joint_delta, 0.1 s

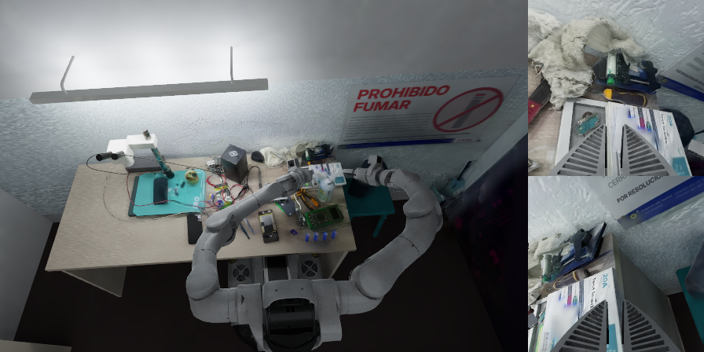R joints 17 -57 -147 -62 137 -23 23, 674 -391 50, 59 38 -71, -8 -85 -52, 19. L joints 26 8 77 -66 -115 9 39, 686 -202 54, 59 -45 -67, -5 -85 53, 19. Camera -146 49 1367, 53 -1 -85, -6 -100 -2

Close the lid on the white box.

R487505503504504509503499 L503491505517505497488501
